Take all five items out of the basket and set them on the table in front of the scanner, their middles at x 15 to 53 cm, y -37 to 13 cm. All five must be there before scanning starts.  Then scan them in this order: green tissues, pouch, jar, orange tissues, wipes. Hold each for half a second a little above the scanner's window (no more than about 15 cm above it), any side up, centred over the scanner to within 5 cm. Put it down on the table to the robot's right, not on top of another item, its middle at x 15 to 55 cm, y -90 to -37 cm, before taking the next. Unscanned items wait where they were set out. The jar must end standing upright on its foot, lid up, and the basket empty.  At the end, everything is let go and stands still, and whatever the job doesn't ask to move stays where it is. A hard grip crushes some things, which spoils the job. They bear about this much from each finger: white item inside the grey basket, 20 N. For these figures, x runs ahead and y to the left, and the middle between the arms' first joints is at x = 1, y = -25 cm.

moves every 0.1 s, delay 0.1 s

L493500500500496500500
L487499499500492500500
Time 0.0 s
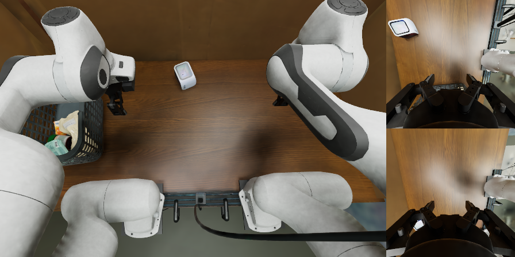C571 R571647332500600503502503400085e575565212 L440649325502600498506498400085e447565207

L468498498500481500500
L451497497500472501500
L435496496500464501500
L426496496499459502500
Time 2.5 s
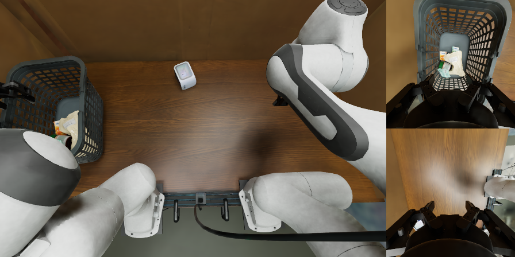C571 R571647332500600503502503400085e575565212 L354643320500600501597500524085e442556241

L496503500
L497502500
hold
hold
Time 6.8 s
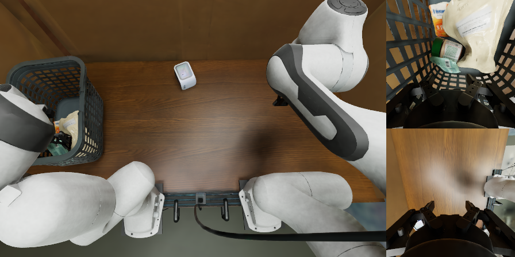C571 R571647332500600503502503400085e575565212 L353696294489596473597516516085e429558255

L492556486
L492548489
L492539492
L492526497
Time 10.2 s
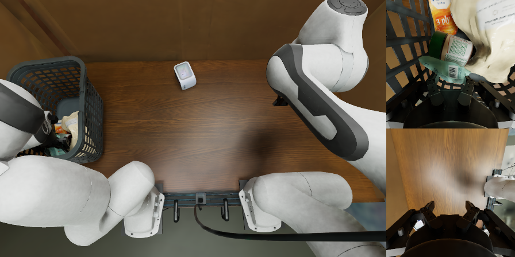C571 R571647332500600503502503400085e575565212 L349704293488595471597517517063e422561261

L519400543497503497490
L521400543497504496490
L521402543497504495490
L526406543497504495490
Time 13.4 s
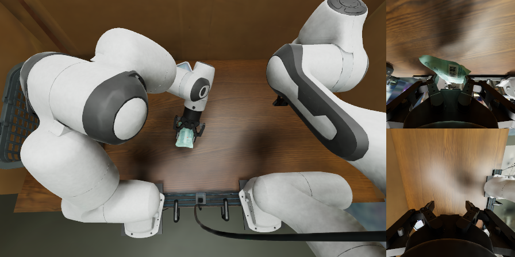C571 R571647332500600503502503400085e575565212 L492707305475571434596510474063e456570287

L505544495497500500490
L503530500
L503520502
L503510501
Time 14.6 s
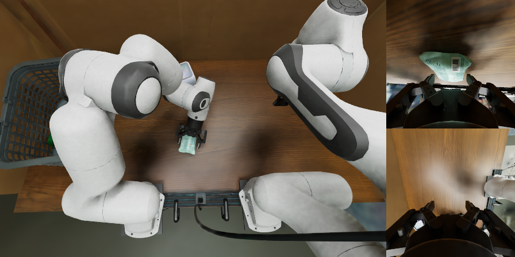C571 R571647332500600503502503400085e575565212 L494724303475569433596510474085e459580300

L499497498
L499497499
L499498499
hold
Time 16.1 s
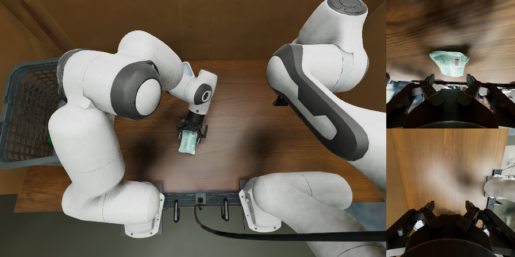C571 R571647332500600503502503400085e575565212 L494716309472568433595510471085e459578297

L469406518506517486500
L461402512507519485500
L456404507507520485500
L453407503508521485500
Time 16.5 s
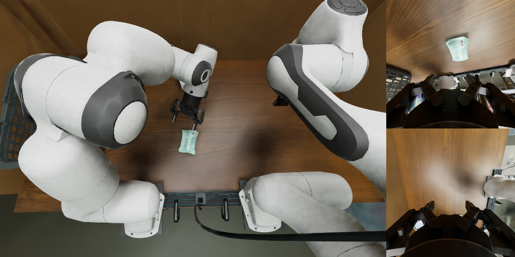C571 R571647332500600503502503400085e575565212 L488690319470574440590500456085e456566281

L448414501508522485500
L442420500508522484500
L431431498508522484492
L422440497507521485492
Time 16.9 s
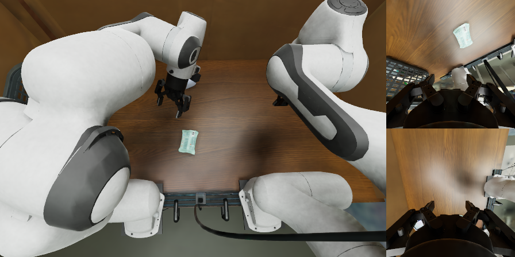C571 R571647332500600503502503400085e575565212 L474663323470582452577492437084e453557255

L412455494507519487495
L404467492506518489500
L400482489505517491500
L400494489505517492500
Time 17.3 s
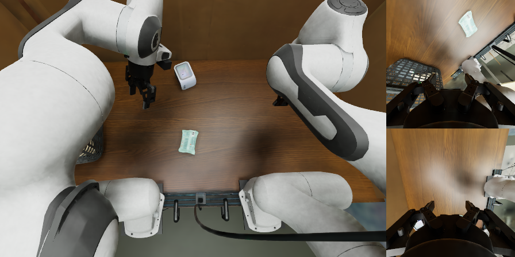C571 R571647332500600503502503400085e575565212 L449646325475589461564486425077e451557236

L401503490506517492500
L402508491506517492500
L402509491506516492500
L403508492506516493500
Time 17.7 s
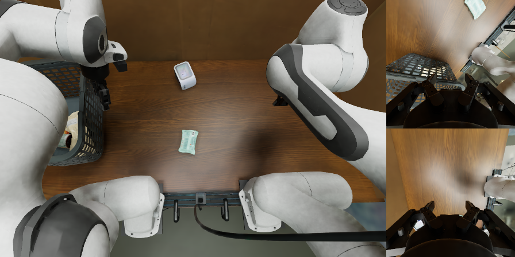C571 R571647332500600503502503400085e575565212 L418644323478592467552483417077e449558228

L404507493507516493500
L404507495506517493500
L405513495506517493500
L404519496505517493500
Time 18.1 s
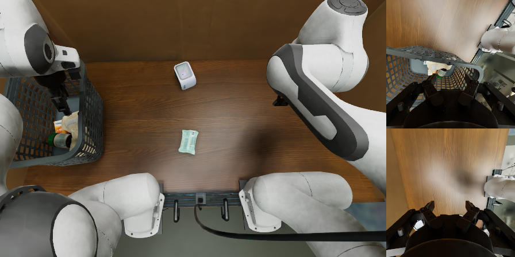C571 R571647332500600503502503400085e575565212 L389645320483595476540484410077e446558228

L409535495504517493500
L414549494504517493500
L428567491503517494500
L440580489503516494500
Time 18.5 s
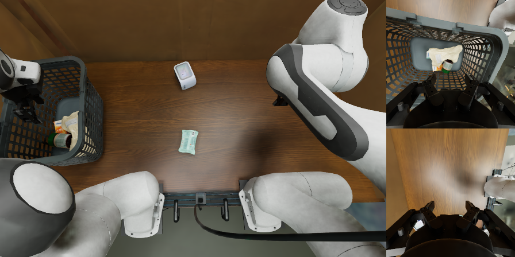C571 R571647332500600503502503400085e575565212 L362654316488598483525486404077e440557235

L456587488503514494500
L467591486503512494500
L476582487503511495500
L480571489503509496500
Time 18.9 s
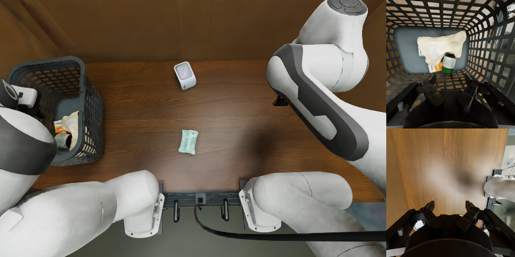C571 R571647332500600503502503400085e575565212 L349677311493599486513487402077e431558250

L485552493503507497500
L489536496503506499500
L492521499503505500500
L494510501504503501500
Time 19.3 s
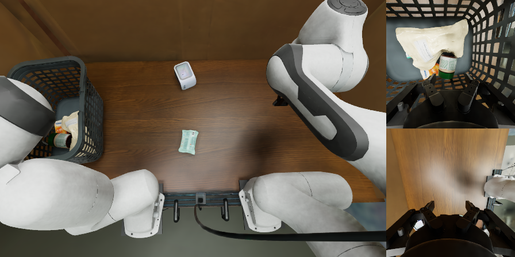C571 R571647332500600503502503400085e575565212 L345693308496599486507486401077e426560262

L496504502504502501500
L496502501504502501500
L497502501503502501500
L497503501503502501500
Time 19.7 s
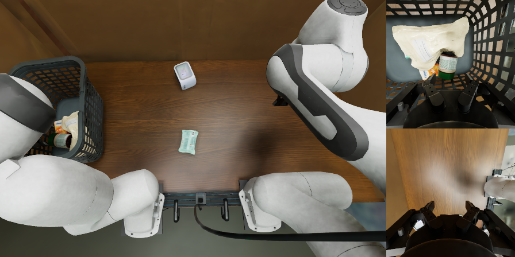C571 R571647332500600503502503400085e575565212 L344694308496599487506487401077e425561263

L498503500503502500500
L500503500
L502503499
L503503500
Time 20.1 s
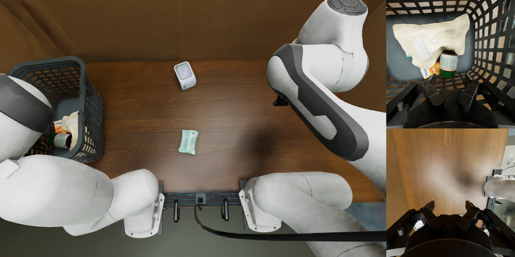C571 R571647332500600503502503400085e575565212 L343694308495599489504489401077e425561263

L503502501
L502501502
hold
hold
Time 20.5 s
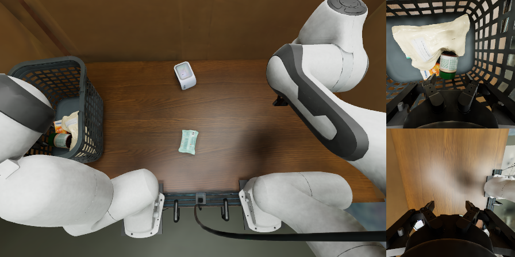C571 R571647332500600503502503400085e575565212 L344695308496599490504490401077e425561263

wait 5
L500507502
L500515504500502500500
L499530504
L499542502499503500500
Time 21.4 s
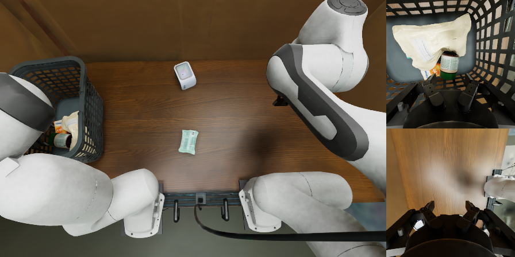C571 R571647332500600503502503400085e575565212 L344696309496599490503491400077e424562265

L498548498498503500500
L497550495
L496540496
L496530497
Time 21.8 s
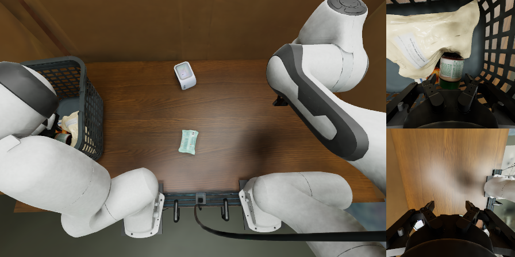C571 R571647332500600503502503400085e575565212 L344709308496599490501490401077e420566273

L496516499
L496506502
L496500503
L496498503
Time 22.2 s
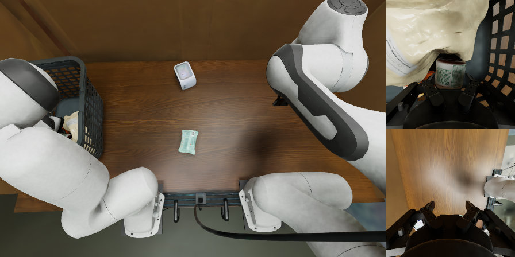C571 R571647332500600503502503400085e575565212 L344715307496599489501489401077e417569278

L496498503501501500473
L496498503500501500473
L497498503500500500477
L498499502500500500485
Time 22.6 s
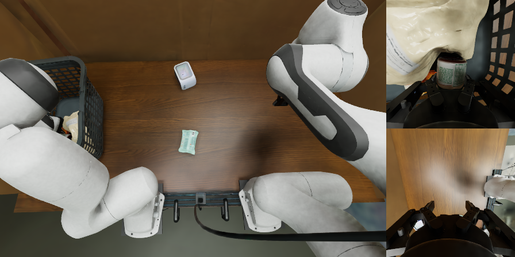C571 R571647332500600503502503400085e575565212 L343715308495599490501490401065e417569278

L499500501500500500485
L499499501500500500485
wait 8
L503491501
L505483502
L510465505
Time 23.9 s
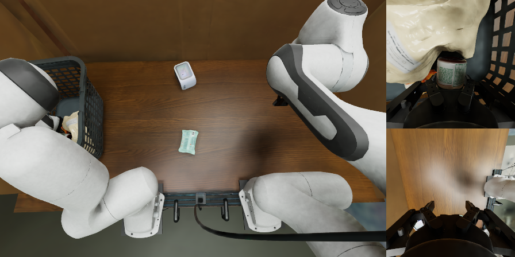C571 R571647332500600503502503400085e575565212 L343715308495599490501490401065e417569277

L514449507
L518427511
L521412514
L524401516
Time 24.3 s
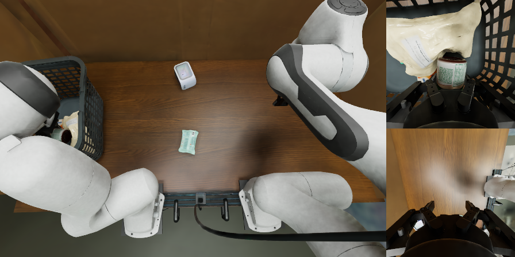C571 R571647332500600503502503400085e575565212 L344703312496599489499489401065e422564271

L525397517
L526396517
L526398516501498502490
L535405518500498502490
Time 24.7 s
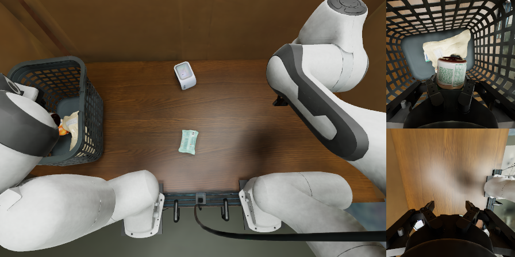C571 R571647332500600503502503400085e575565212 L350674319497600491499491400065e431558253

L543411519500498502490
L559427520499498502490
L571440520499498503490
L583462518499497503490
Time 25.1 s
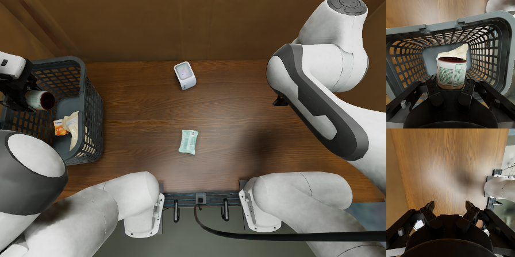C571 R571647332500600503502503400085e575565212 L363648328497600493499493400065e438556240

L590478515499497503490
L595491512499497503490
L598500510500497502490
L599503509500497501490
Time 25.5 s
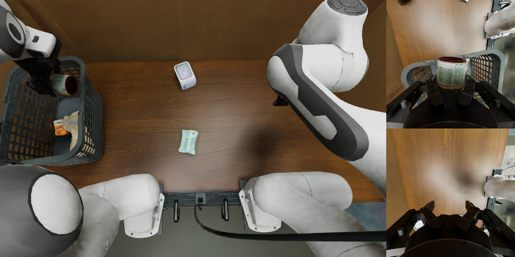C571 R571647332500600503502503400085e575565212 L390639336495600492499492400065e442557233

L598503508501497501490
L597502508501496501490
L595501509501496501490
L594501509501496501490
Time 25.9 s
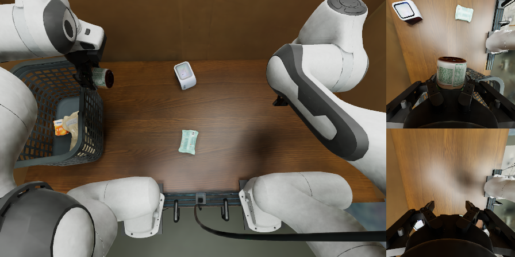C571 R571647332500600503502503400085e575565212 L417640342495600493499493400065e445557230

L593501510501496501490
L592503512501496501490
L591506516501496501490
L589515521501496501490
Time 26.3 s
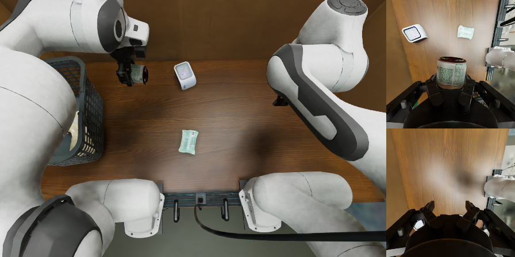C571 R571647332500600503502503400085e575565212 L451640346495600494499494400065e448557231

L588523526501496501490
L583538528501496501490
L580549529502496501490
L573561528502496501490
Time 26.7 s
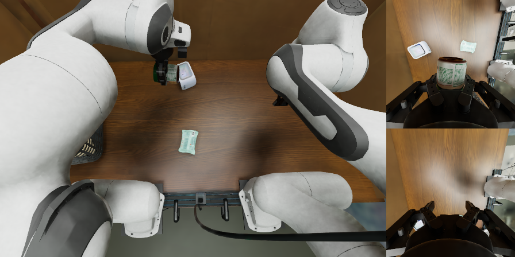C571 R571647332500600503502503400085e575565212 L478647351494600495499495400065e450556241

L567570526502496501490
L558577525502496501490
L551582525503497502490
L548585525503497503490
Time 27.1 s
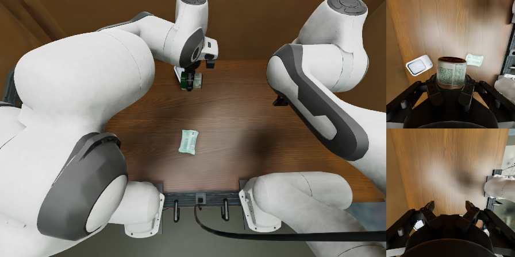C571 R571647332500600503502503400085e575565212 L499667356496600496501496400065e454558259

L548587524503497503490
L547588523503497502490
L545589522504498502490
L534582519504498501490
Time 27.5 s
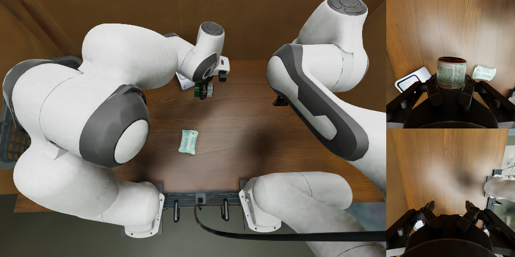C571 R571647332500600503502503400085e575565212 L512692360494600497502497400065e459566279

L524576516503498501490
L513560514503498502490
L506546513504499502490
L504531512504499502490
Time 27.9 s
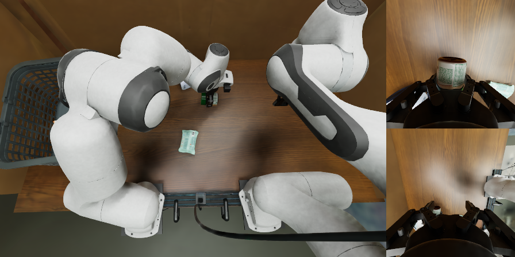C571 R571647332500600503502503400085e575565212 L519713361495600496503496400065e464576294

L503521510504500502490
L503511508505500502490
L503505507505500501490
L502502506505499501520
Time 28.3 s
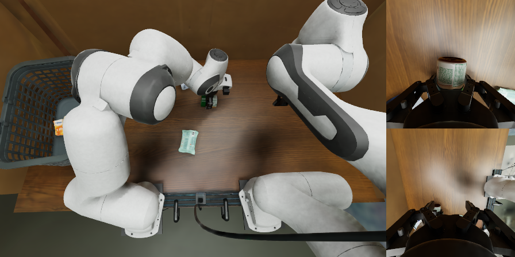C571 R571647332500600503502503400085e575565212 L519722363494600496503496400065e466581299

L501501505504499501520
L501501504504500502520
L501501503504500502512
L500502502503500502500
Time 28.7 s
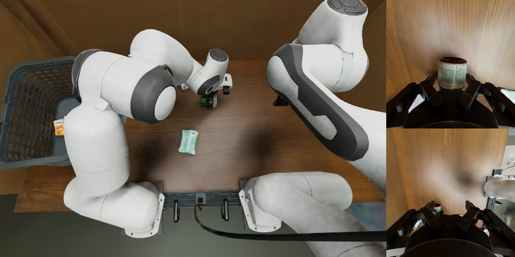C571 R571647332500600503502503400085e575565212 L519722364494600497503498400084e466581299

L500502500
hold
hold
hold
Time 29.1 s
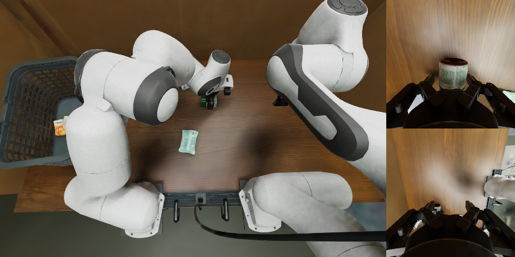C571 R571647332500600503502503400085e575565212 L520722364493600500504500400085e467581298

hold
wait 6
L501490499
L501481499
L499455497500498499500
